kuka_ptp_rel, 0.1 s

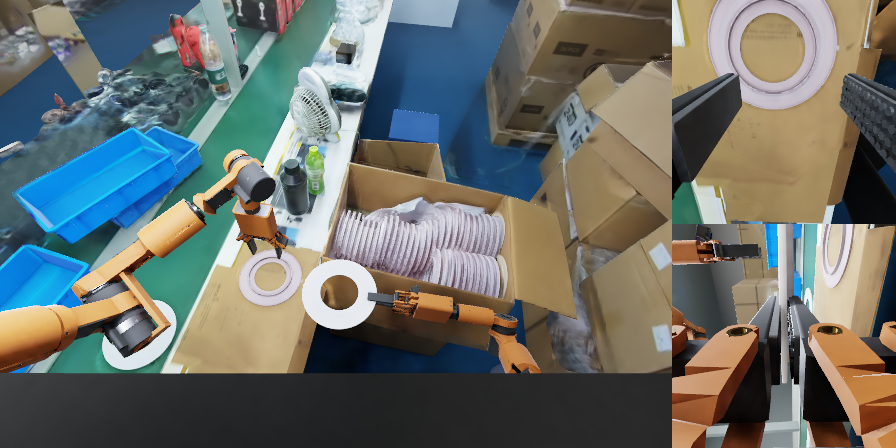R joints 113 -90 -46 -25 55 97 -47, 393 -100 138, 20 98 -5, -2 -4 -100, 4. L joints -122 -93 139 -79 -22 102 -39, 505 184 181, 0 0 -100, -19 -98 0, 62. Torso joints 148. Base. Camera 59 0 924, 59 0 -81, 0 -100 0

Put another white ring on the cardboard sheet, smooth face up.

R: GRIP(0.0)
L: PTP_REL {A1 0.17, A2 -2.29, A3 0.75, A4 -1.66, A5 1.23, A6 2.46, A7 -2.01}
L: GRIP(64.1)
